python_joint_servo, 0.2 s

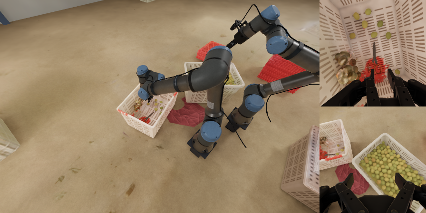R joints -72 -53 -112 -76 83 14, 376 -180 602, 49 15 -86, 26 -96 -2, 88. L joints -71 -107 -107 -59 91 105, 516 395 256, -6 -2 -100, -95 -29 6, 30. Camera -135 668 1096, 51 -31 -80, -52 -86 0
right.servo_j([-1.253, -0.922, -1.947, -1.319, 1.442, 0.243])
right.gripper.move(0.088)
left.servo_j([-1.237, -1.861, -1.873, -1.035, 1.586, 1.828])
left.gripper.move(0.030)

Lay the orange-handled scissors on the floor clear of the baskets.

left.servo_j([-1.237, -1.966, -1.941, -0.863, 1.587, 1.830])
